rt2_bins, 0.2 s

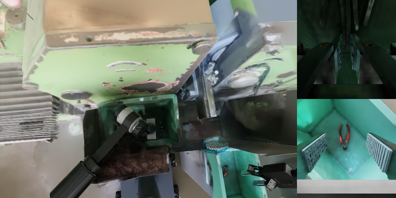R 183 -478 239, -28 30 -91, 71 70 1, 62. L 452 -79 195, -2 -30 -95, 100 -3 -2, 11. Camera 459 26 1037, 18 -6 -98, -8 -100 5

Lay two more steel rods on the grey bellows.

0 128 128 128 128 128 128 64 127 128 128 128 128 128 255
